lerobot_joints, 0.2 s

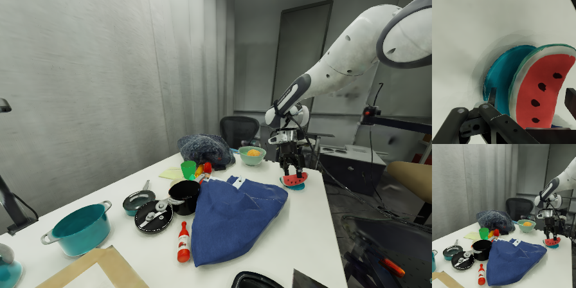R joints -12 40 -32 -100 26 104 -99, 424 -317 43, -29 38 -88, -62 63 47, 77. Camera 429 357 410, 50 -80 -33, -85 -53 -1
{"j1.pos": -11.9, "j2.pos": 40.5, "j3.pos": -31.9, "j4.pos": -99.6, "j5.pos": 25.6, "j6.pos": 104.3, "j7.pos": -99.2, "grip.pos": 88}

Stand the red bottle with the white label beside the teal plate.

{"j1.pos": -12.2, "j2.pos": 40.0, "j3.pos": -32.4, "j4.pos": -97.2, "j5.pos": 24.9, "j6.pos": 101.7, "j7.pos": -98.5, "grip.pos": 88}
